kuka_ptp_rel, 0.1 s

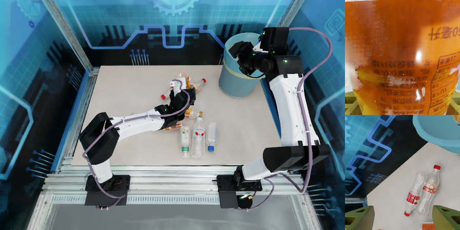R joints 3 88 105 -51 -11 47, 421 -251 388, 80 25 -55, -27 -67 -69, 54. L joints -54 106 74 8 -40 -33, 388 -54 223, 93 -20 -31, -11 -96 27, 54. Camera -116 0 852, 50 0 -86, 0 -100 -1

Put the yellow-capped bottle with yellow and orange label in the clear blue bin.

R: PTP_REL {A1 1.51, A2 -4.17, A3 -3.67, A4 0.92, A5 -0.03, A6 4.36}
R: GRIP(54.0)
L: PTP_REL {A1 -0.55, A2 1.61, A3 0.45, A4 6.11, A5 -2.38, A6 -6.13}
L: GRIP(13.2)
